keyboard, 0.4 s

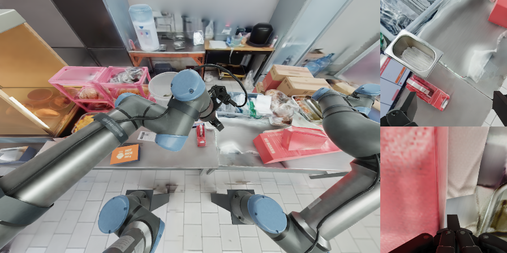R 1026 656 426, 35 94 -6, -12 10 99, 0. L 109 431 293, 39 88 28, 58 0 -81, 88. Camera 768, 0 86 52, 100 0 0

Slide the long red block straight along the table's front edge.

R> d10 s33 e4
